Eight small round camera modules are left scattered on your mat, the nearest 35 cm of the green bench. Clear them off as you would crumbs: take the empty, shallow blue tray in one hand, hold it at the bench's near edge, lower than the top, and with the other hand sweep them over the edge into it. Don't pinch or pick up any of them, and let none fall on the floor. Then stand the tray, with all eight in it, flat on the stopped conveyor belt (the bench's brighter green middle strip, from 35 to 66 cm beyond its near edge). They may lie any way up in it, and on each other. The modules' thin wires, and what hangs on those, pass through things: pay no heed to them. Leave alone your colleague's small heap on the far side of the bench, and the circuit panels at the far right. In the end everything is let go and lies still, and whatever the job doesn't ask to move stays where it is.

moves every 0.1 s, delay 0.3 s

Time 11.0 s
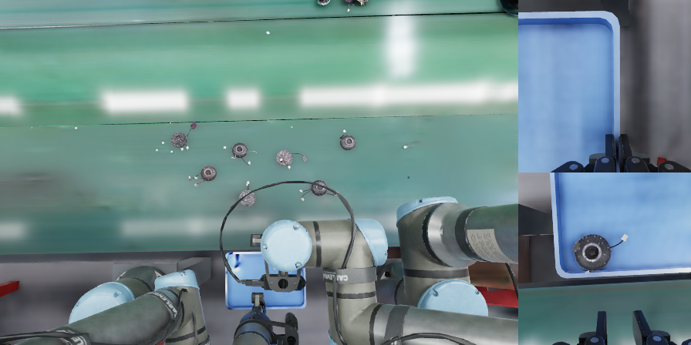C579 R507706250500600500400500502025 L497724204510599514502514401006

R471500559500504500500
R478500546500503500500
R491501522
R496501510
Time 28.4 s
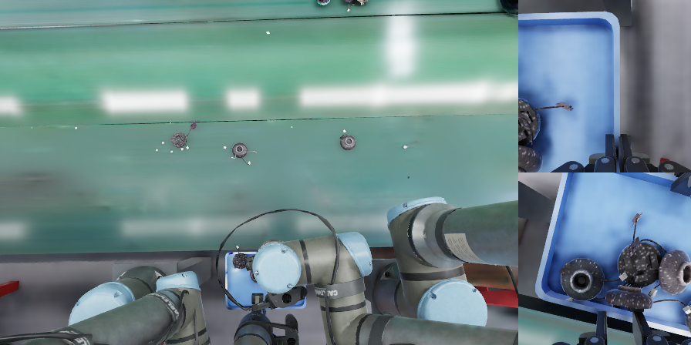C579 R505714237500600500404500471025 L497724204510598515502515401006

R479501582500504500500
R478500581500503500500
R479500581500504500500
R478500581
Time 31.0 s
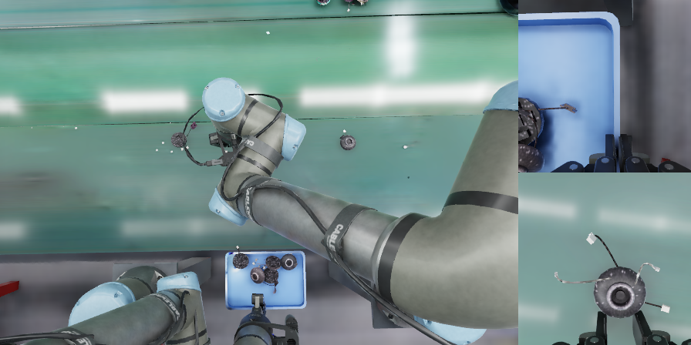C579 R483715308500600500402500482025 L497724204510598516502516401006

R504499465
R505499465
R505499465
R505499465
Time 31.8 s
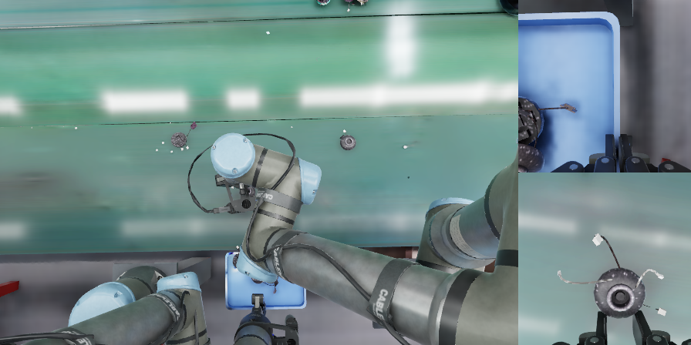C579 R487714283500600500402500482025 L497724204510598516502516401006

R505499465
R505499465
R505499465
R505499466500506500500
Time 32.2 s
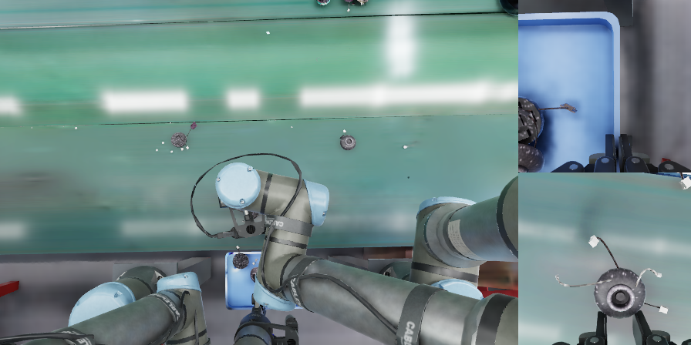C579 R490714268500600500402500482025 L497724204510598516502516401006

R506499467500511500500
R505499467500513500500
R504500467500511500500
R502499466500507501500
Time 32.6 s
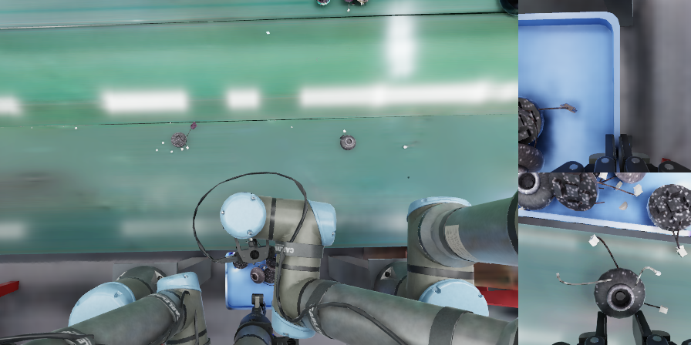C579 R492714257500600500401500486025 L497724204510598516502516401006

R501500465500503500500
R499499464
R499500464
R505483481500502501500
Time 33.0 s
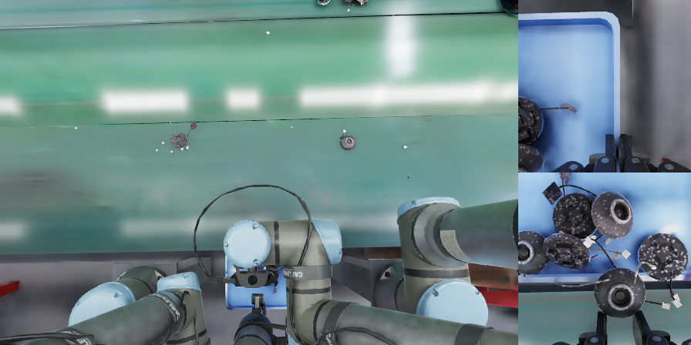C579 R493714245500600500400500498025 L497724204510598516502516401006

R509467497500503501500
R526469528500509501500
R540486546500514500500
R553500561500518500500
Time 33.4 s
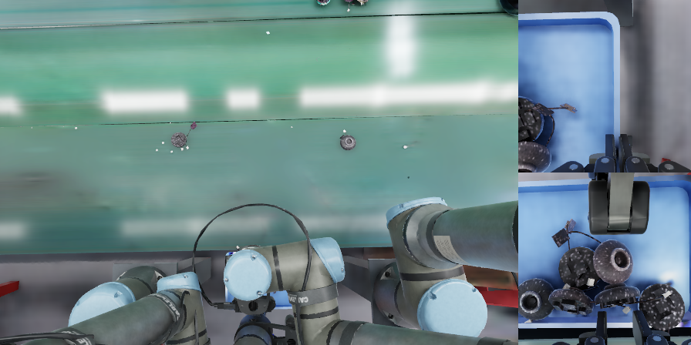C579 R495711235500600500400500499025 L497724204510598516502516401006

R552500561500518500500
R552500560500517500500
R552499560500517500500
R553500560500517500500
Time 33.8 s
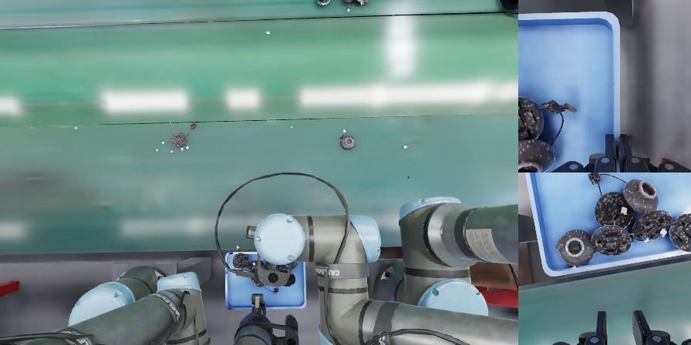C579 R508706252500600500401500516025 L497724204510598516502516401006

R552500560500518500500
R552500560500518500500
R551499560500517500500
R552499561500517500500
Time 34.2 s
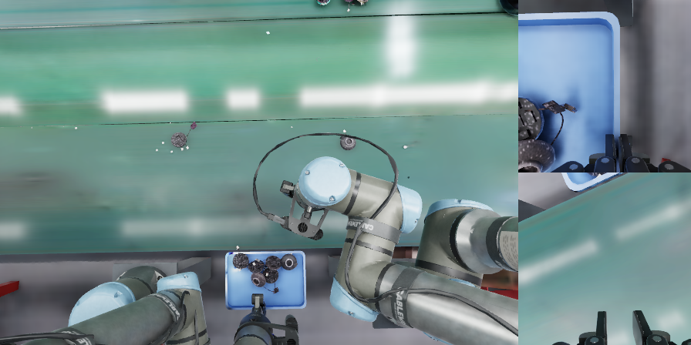C579 R529706276500600500408500540025 L497724204510598516502516401006

R552499561500517500500
R551500560501517500500
R550500558501517500500
R540500546500513500500
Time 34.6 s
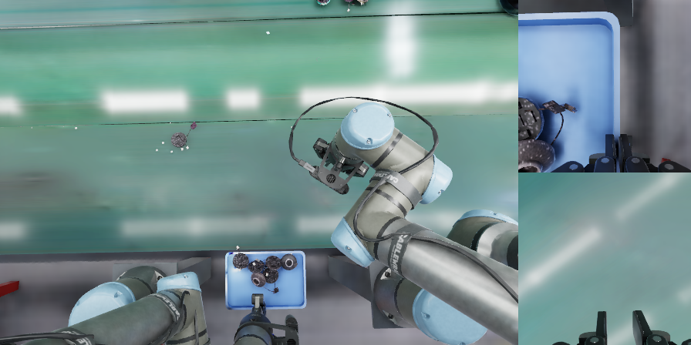C579 R548706299500600500419500559025 L497724204510598516502516401006

R531500536500510500500
R515500518500505500500
R507500508
hold
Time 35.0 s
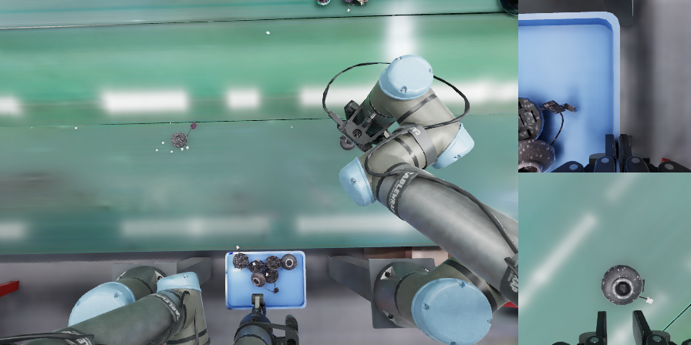C579 R562706315500600500430500571025 L497724204510598516502516401006

hold
R499510501
R498521500
R495525496
R492520493
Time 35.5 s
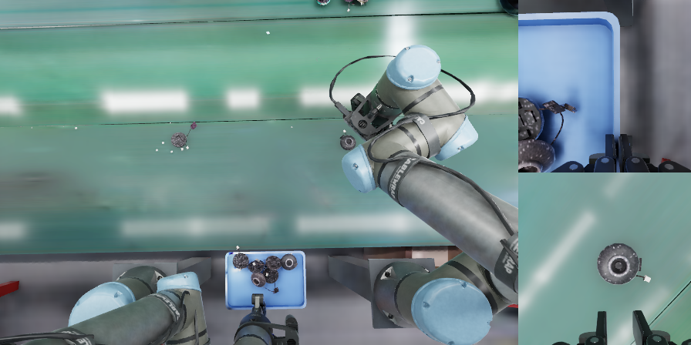C579 R564706318500600500432500573025 L497724204510598516502516401006

R486511488
R483505485
R477500480
R474499478
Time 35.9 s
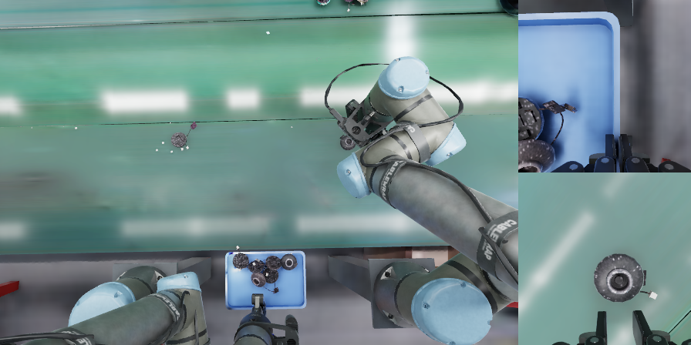C579 R562714316500600500432500574025 L497724204510598516502516401006

R471500475
R472500475
R472500475
R472499475
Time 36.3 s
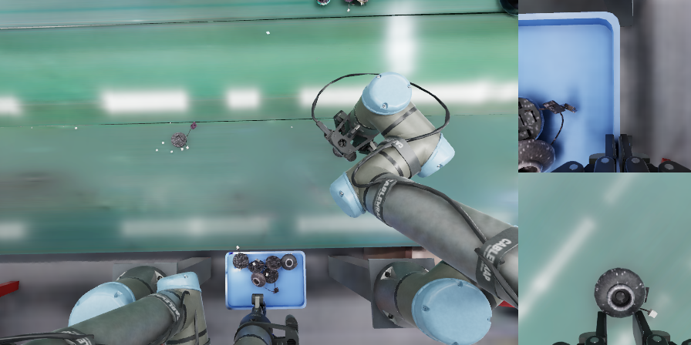C579 R554714309500600500432500574025 L497724204510598516502516401006

R471499475
R471499475
R472500474
R472500474
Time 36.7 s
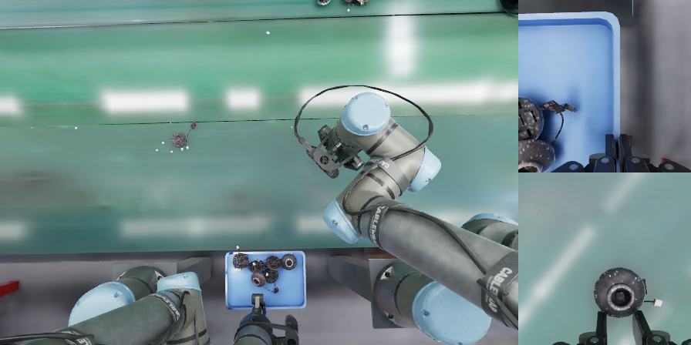C579 R543714299500600500432500574025 L497724204510598516502516401006

R473500474
R472500475
R472500475
R472500475
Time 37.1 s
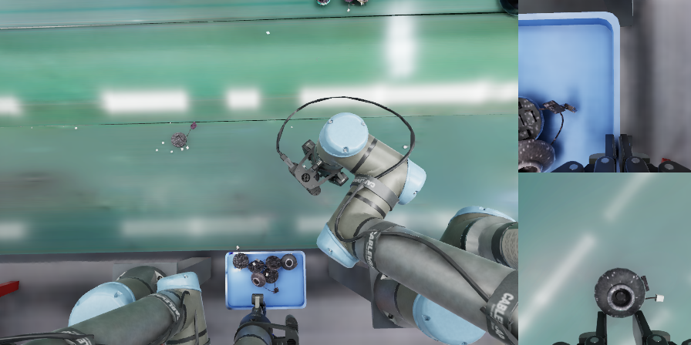C579 R534714291500600500432500574025 L497724204510598516502516401006

R472500474
R472500474
R472500474
R472500475
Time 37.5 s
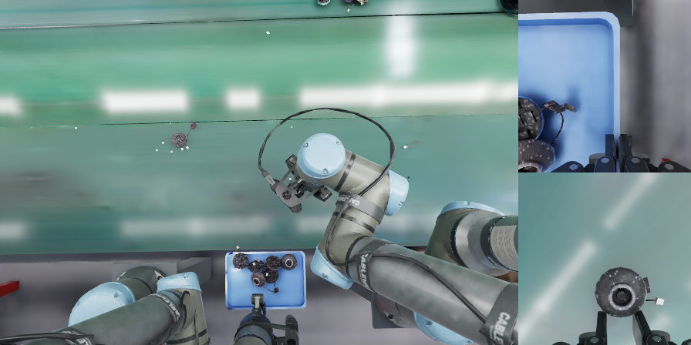C579 R524714282500600500432500574025 L497724204510598516502516401006

R472500476500493500500
R473500478500486500500
R474500478500481500500
R475500478500481500500
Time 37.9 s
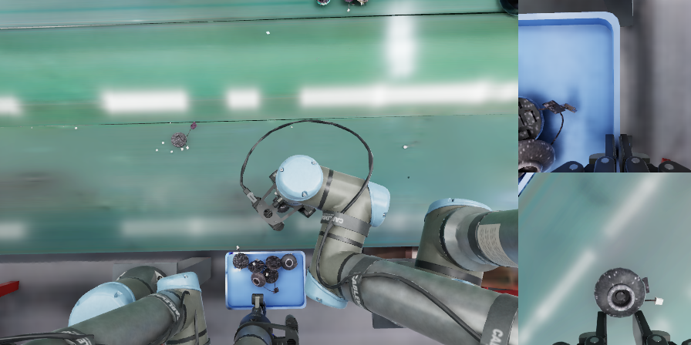C579 R514714272500600500432500573025 L497724204510598516502516401006

R476500476500481500500
R477500476500481500500
R479500474500481500500
R481500473500481500500
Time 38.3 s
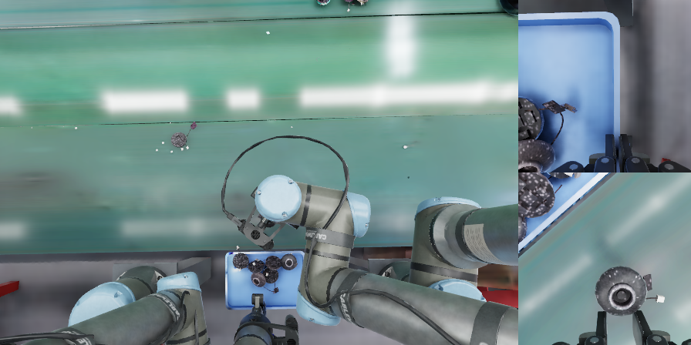C579 R505714264500600500418500557025 L497724204510598516502516401006

R483500470500483500500
R484500469500485500500
R486500467500491500500
R488500466500496500500
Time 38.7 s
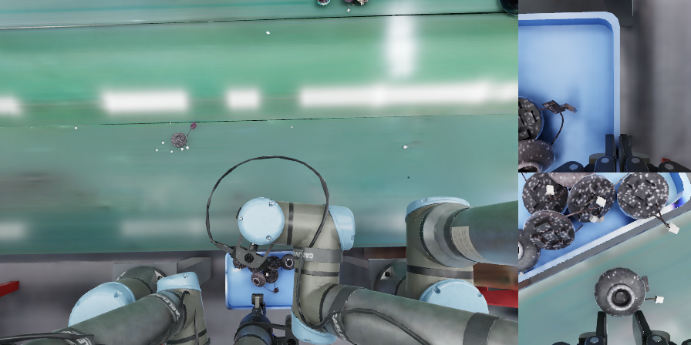C579 R499714255500600500407500536025 L497724204510598516502516401006

R489500464
R490500463
R498483481500498500500
R506467498500496500500
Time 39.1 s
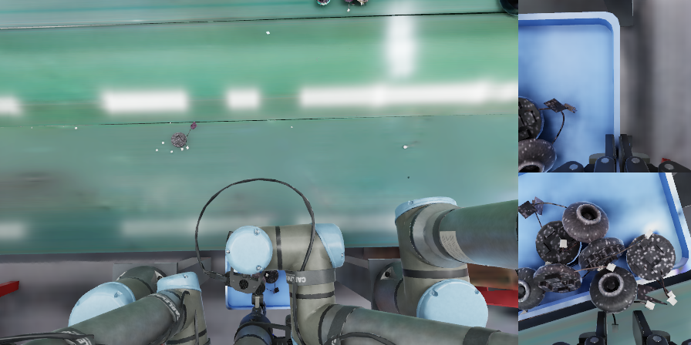C579 R494714243500600500403500526025 L497724204510598516502516401006

R502470534500489501500
R493487556500482500500
R478499572500477500500
R469499568500476500500
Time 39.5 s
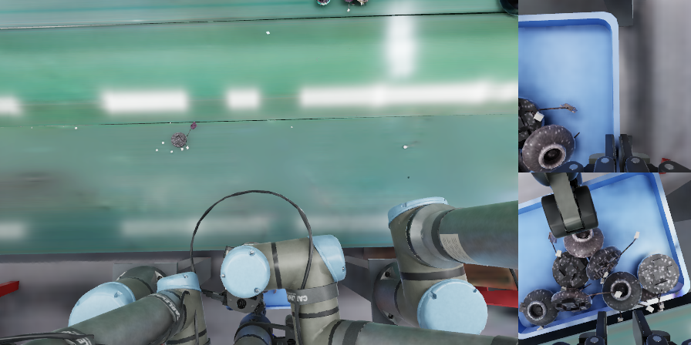C579 R494708237500600500403500523025 L497724204510598516502516401006

R458500565500477500500
R452501563500476500500
R449501561500476500500
R450501561500476500500
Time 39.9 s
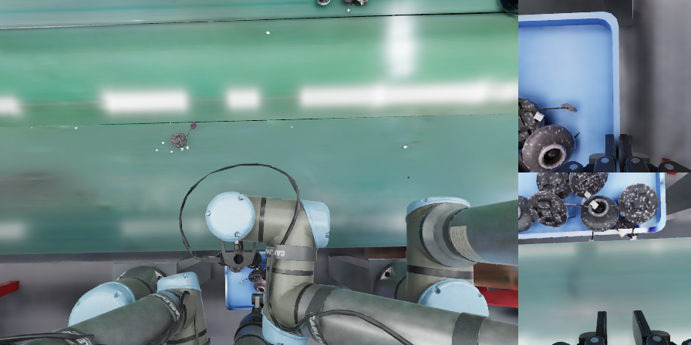C579 R485706260500600500400500496025 L497724204510598516502516401006

R450501561500476500500
R449501561500476500500
R449501560500476500500
R449501560500476500500
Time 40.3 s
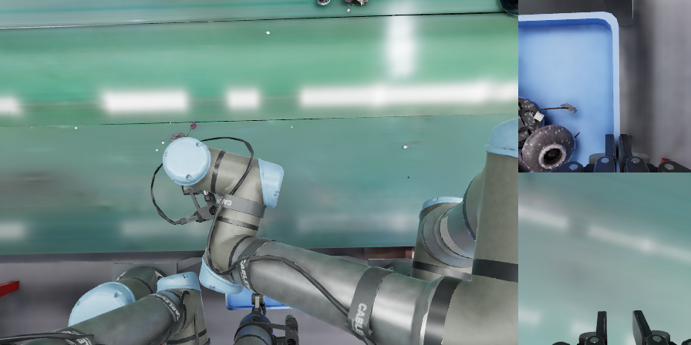C579 R466706282500600500406500466025 L497724204510598516502516401006

R451501559500477499500
R452501558500477499500
R461501546500482500500
R470501536500486500500
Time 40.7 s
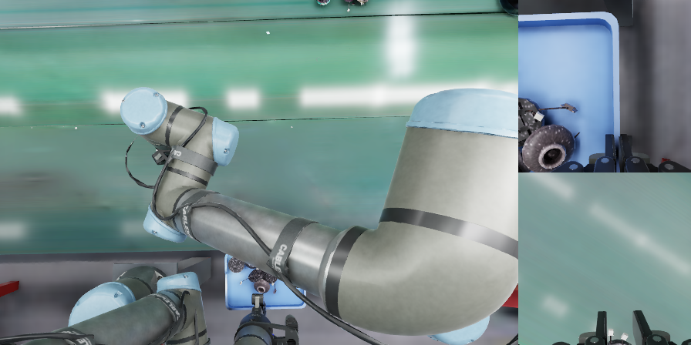C579 R447706304500600500420500439025 L497724204510598516502516401006

R486502517500493500500
R494501508500497500500
hold
hold
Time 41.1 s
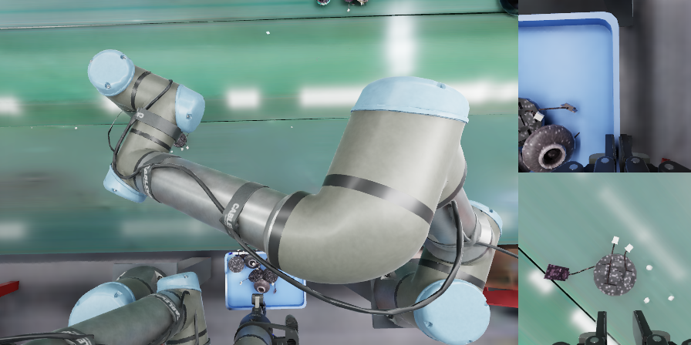C579 R433706319500600500435500424025 L497724204510598516502516401006

hold
R501509500498499498500 L500500501502500500494
R501520498497498496500 L500500501504500500494
R505523495496498495500 L500500500503500500494
R508519491497498496500
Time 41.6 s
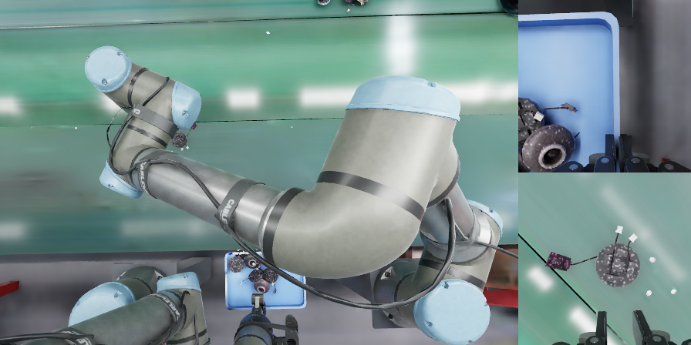C579 R433706320500600500436500423025 L497724204510598517502516401006

R514509487498499498500
R518506484
R522500481
R523499479
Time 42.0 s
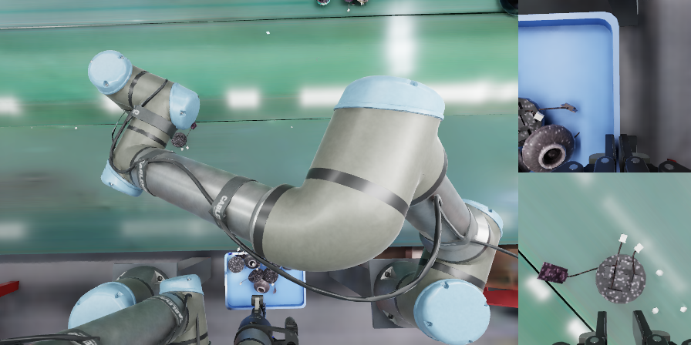C579 R435713319505600496438500422025 L497724204509598519502519402006

R525499478
R525499478
R525499478
R525499478
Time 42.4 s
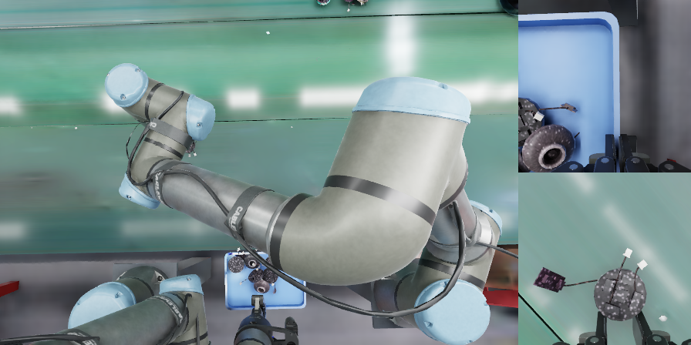C579 R443714312506600495438500421025 L497724204509598519502519402006

R524499478
R525499478
R525499477
R525500478
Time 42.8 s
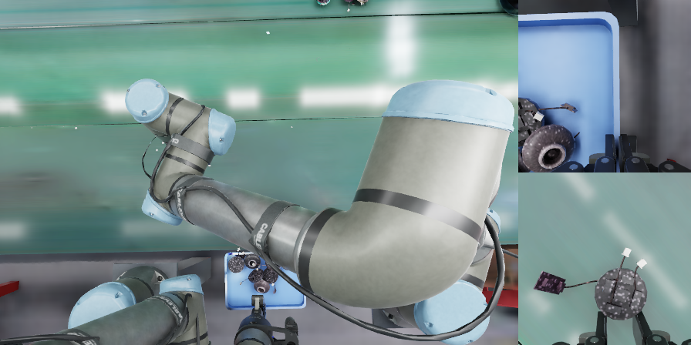C579 R453714305506600495438500421025 L497724204509598519502519402006

R524499478
R525500478
R525499478
R525500478
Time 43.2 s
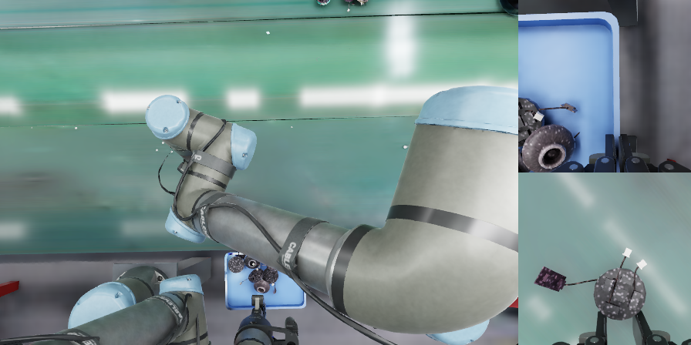C579 R462714297506600495438500421025 L497724204509598519502519402006

R525499478500501500500
R525499478500503500500
R525499480500509500500
R525499480500514500500
